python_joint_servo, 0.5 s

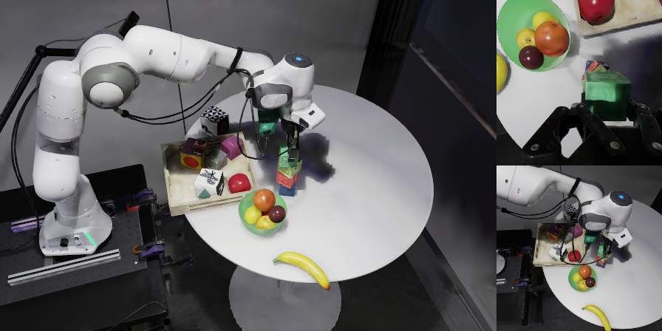R joints -2 21 -2 -99 0 120 14, 655 -39 196, 0 -2 -100, 26 96 -1, 48. Camera 282 -898 1222, 17 63 -76, 96 -27 0
arm.servo_j([-0.032, 0.359, -0.029, -1.729, 0.000, 2.101, 0.239])
arm.gripper.move(0.048)

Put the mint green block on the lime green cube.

arm.servo_j([-0.044, 0.377, -0.017, -1.696, 0.016, 2.082, 0.224])
arm.gripper.move(0.007)
